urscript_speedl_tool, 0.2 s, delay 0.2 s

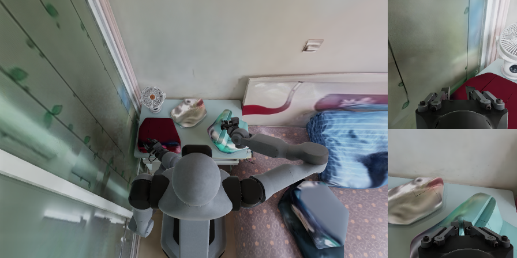R 199 1172 704, -17 65 74, 98 1 21, 9. L -304 1176 561, -62 45 64, 72 0 70, 31. Camera 1540, 0 88 48, 100 0 0

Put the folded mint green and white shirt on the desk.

speedl(in_tool([-0.049, -0.075, 0.119, 0.00, -0.08, 0.00]), a=5) # right
rq_move(255) # right
speedl(in_tool([0.000, 0.000, 0.000, 0.00, 0.00, 0.00]), a=5) # left
rq_move(163) # left
